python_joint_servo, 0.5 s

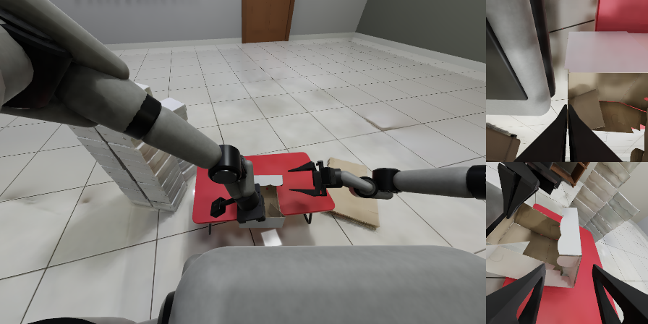R joints -54 61 -87 -89 9 -54 -9, 397 -99 122, 16 95 -27, 83 2 56, 55. L joints -95 30 -116 -113 -116 -21 9, 299 10 74, -2 -35 -94, 100 0 -2, 1. Torso joints 27. Base. Camera 63 60 542, 70 -1 -71, -1 -100 0
right.servo_j([-0.936, 1.072, -1.522, -1.550, 0.158, -0.946, -0.165])
right.gripper.move(0.055)
left.servo_j([-1.660, 0.516, -2.031, -1.979, -2.025, -0.370, 0.155])
left.gripper.move(0.001)
torso.move(0.027)
base.move(0.000, 0.000, 0.000)

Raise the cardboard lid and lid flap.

right.servo_j([-0.936, 1.055, -1.533, -1.554, 0.212, -0.912, -0.204])
right.gripper.move(0.056)
left.servo_j([-1.660, 0.522, -2.035, -1.977, -2.033, -0.363, 0.161])
left.gripper.move(0.000)
